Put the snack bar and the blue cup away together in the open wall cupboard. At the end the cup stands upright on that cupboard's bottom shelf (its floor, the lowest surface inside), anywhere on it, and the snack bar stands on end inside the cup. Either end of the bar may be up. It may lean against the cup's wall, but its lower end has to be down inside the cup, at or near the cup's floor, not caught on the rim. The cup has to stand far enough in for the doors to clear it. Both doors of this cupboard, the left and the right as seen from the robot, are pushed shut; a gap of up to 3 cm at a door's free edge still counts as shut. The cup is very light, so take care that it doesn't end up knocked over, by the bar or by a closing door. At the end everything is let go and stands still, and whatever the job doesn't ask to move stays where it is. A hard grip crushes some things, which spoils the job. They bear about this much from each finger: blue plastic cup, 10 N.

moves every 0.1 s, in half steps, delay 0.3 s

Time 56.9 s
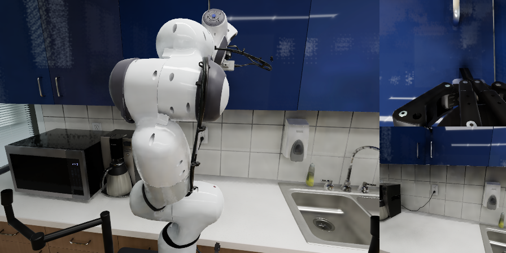C515 R529491514515536592401500516000e488508350

R479488391504496500540
R473500362503496501540
R476510384500496500540
R481518415500496500540
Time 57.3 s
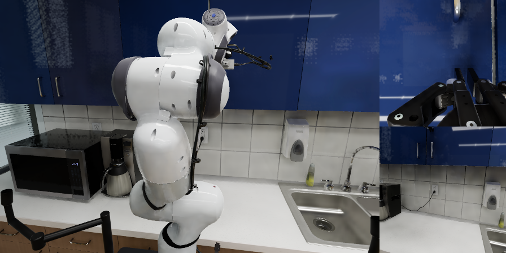C515 R529489514515535593401500516017e488508350

R487522452499496498540
R492524479498498497536
R495524489498498497527
R498520492498498497518
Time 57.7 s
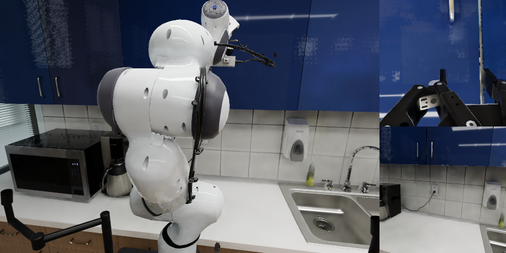C515 R527487500513534593401498515055e487513339

R497512490500498496508
R497504490
R497498490
R497496495
